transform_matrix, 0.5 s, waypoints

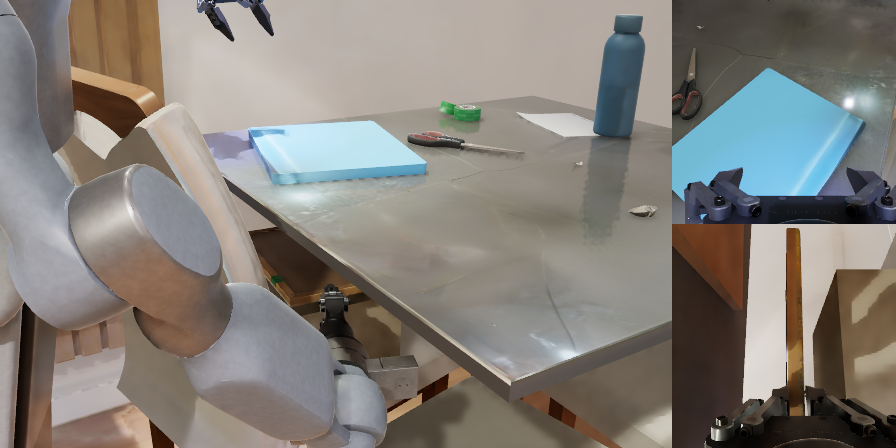R 399 153 -145, 10 100 0, 0 0 -100, 15. L 315 445 187, 45 -48 -75, -73 -68 0, 92. Camera 263 -749 319, 15 92 -36, 99 -16 0
right matrix: 0.995 0.003 0.099 0.399 -0.099 -0.003 0.995 0.153 0.003 -1.000 -0.002 -0.145; gripper: 0.015
left matrix: 0.512 -0.730 0.452 0.315 -0.546 -0.683 -0.485 0.445 0.663 0.001 -0.749 0.187; gripper: 0.092

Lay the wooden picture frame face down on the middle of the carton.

right matrix: 0.997 -0.002 0.074 0.395 -0.074 -0.006 0.997 0.172 -0.001 -1.000 -0.006 -0.147; gripper: 0.000
left matrix: 0.513 -0.731 0.451 0.315 -0.548 -0.683 -0.484 0.445 0.661 0.001 -0.750 0.188; gripper: 0.093
